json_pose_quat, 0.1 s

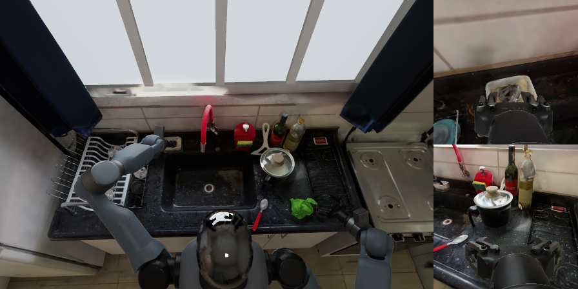R 294 -465 159, 76 28 -58, 35 -94 0, 103. L 688 262 58, 57 -11 -82, -19 -98 0, 57. Camera -84 23 1232, 54 -2 -84, -3 -100 0
{"right": {"position": [0.294, -0.465, 0.159], "rotation": [0.080, -0.875, -0.156, -0.451], "gripper": 0.103}, "left": {"position": [0.688, 0.262, 0.058], "rotation": [0.029, 0.949, -0.090, 0.301], "gripper": 0.057}}

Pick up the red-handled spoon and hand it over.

{"left": {"position": [0.662, 0.267, 0.093], "rotation": [0.045, 0.942, -0.139, 0.302], "gripper": 0.045}}
